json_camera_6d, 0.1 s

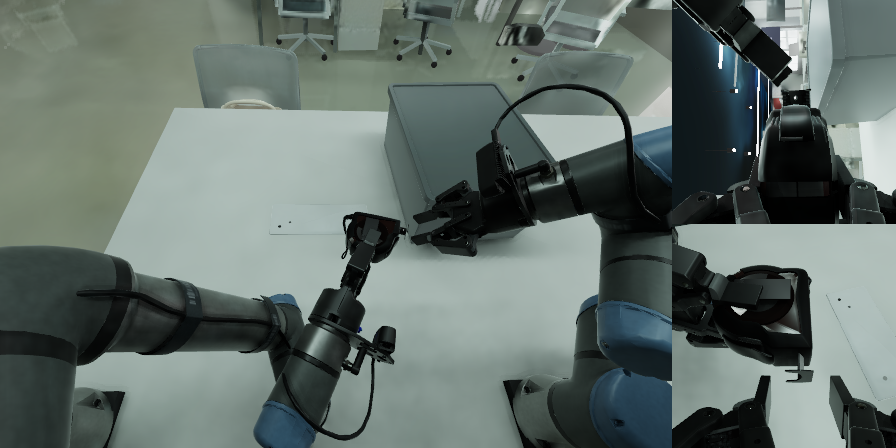R 149 9 510, -72 26 65, 22 -79 57, 41. L 63 33 510, 43 -76 49, -4 52 85, 45. Camera 721, 4 -57 -82
{"right": {"position": [0.149, 0.009, 0.510], "rotation": [-0.659, -0.551, -0.512, 0.223, -0.794, 0.566], "gripper": 0.041}, "left": {"position": [0.063, 0.033, 0.510], "rotation": [0.902, 0.385, -0.197, -0.037, 0.523, 0.851], "gripper": 0.045}}

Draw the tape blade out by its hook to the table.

{"right": {"position": [0.136, 0.013, 0.520], "rotation": [-0.660, -0.550, -0.512, 0.222, -0.794, 0.566], "gripper": 0.042}, "left": {"position": [0.063, 0.033, 0.510], "rotation": [0.902, 0.385, -0.197, -0.038, 0.523, 0.852], "gripper": 0.025}}
